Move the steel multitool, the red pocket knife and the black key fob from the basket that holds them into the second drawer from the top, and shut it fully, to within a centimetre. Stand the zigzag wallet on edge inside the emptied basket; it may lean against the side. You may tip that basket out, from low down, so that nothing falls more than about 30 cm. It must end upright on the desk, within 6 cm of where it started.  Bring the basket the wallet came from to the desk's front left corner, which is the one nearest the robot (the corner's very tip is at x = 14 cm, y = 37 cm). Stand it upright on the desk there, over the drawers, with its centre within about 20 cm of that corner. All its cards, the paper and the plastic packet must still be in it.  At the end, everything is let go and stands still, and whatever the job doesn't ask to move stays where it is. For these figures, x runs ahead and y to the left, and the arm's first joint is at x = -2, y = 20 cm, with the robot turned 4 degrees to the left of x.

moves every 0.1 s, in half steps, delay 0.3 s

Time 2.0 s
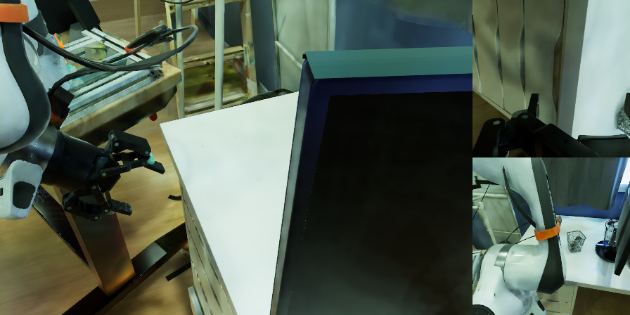C544 R466620353567569527562428530087e447465373

R540712519520500452500
R548700520518500451500
R551688519518500453500
R550650515512500459500
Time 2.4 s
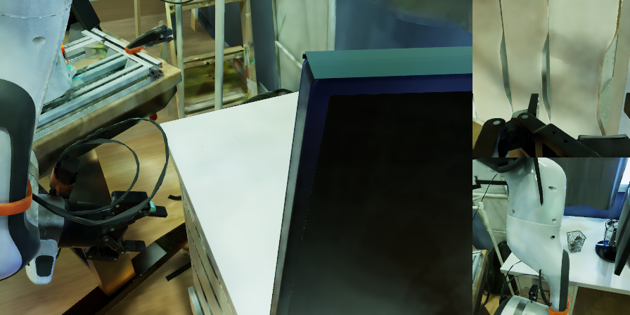C544 R466644355577555532551416520087e454496352

R550618512509498467500e427668490
R541576506505498476500e441612494
R534544498502496481500
R520520490501498487500
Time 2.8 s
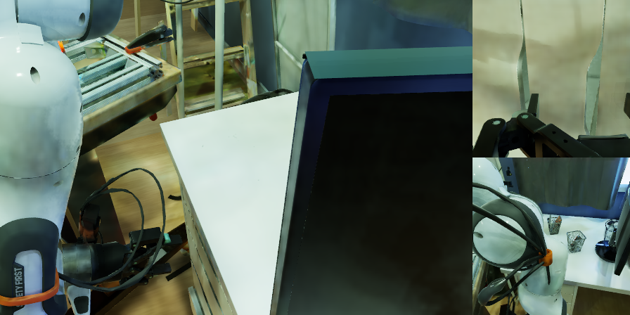C544 R472671359587535536533406511087e446532343

R512508488502498492500
R506500492501498494500
R504496495
R502496496
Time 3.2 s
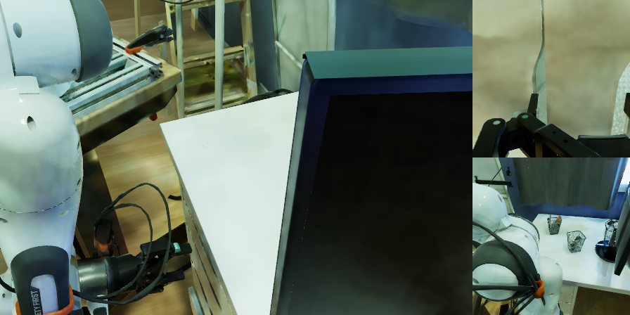C544 R477681361589526537525404510087e441545343

R502496496
R502496496
R502498496
hold
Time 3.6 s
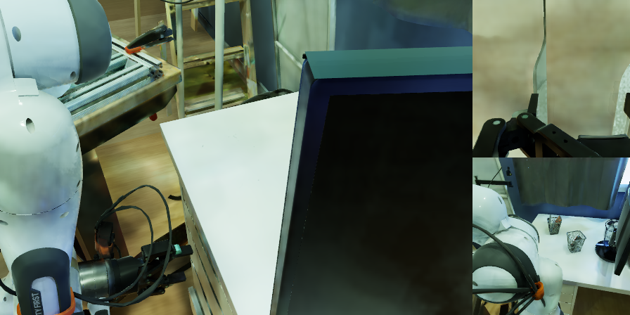C544 R478681361589526537524403510087e440546343

hold
hold
R506498507
R509496509
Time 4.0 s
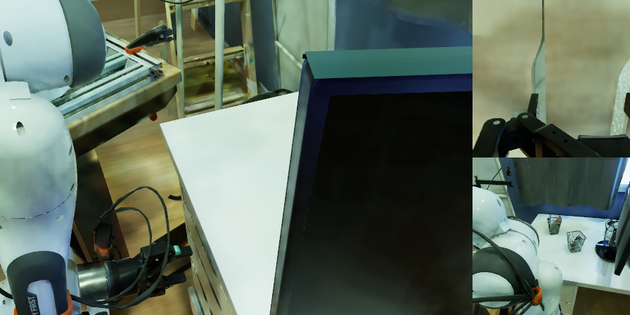C544 R478681360590524537522403510087e439547342

R514496513
R517496515
R519498516e502488496
R520500514e502486496
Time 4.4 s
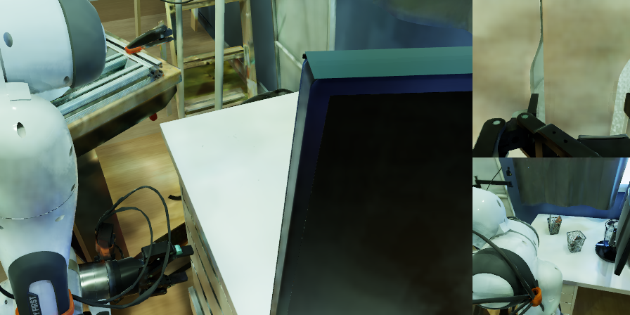C544 R479680360590523537521403509087e439547342

R519502511
R518502508497500505500
R515504505497500505500
R514506502497500505500
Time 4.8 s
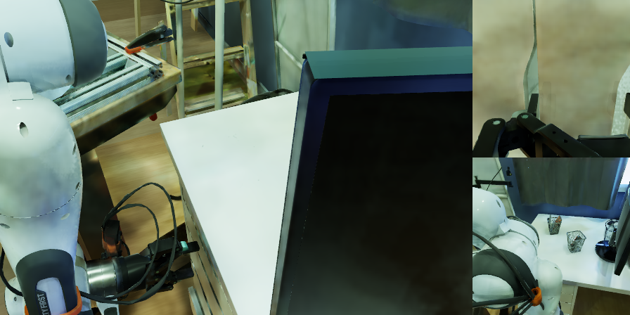C544 R482680363590521538520402508087e439547342

R513510501497500507500
R513512501497500505500
R516512503497500505500e495496496
R518512504e495496496
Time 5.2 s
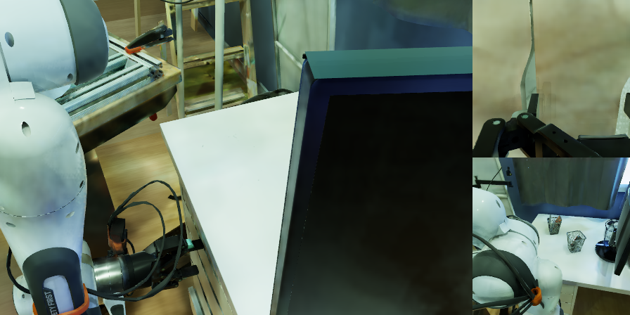C544 R484680364590521538520402508087e439547343

R515514505
R510516502
R502526501
R496536500
